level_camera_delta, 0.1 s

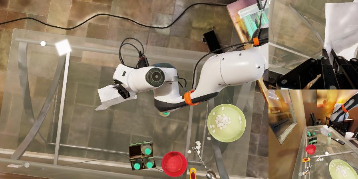R -93 1359 87, -47 88 -3, 31 13 -94, 9. Camera 1508, -1 100 5, 100 1 0

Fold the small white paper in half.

R513508488502500497492
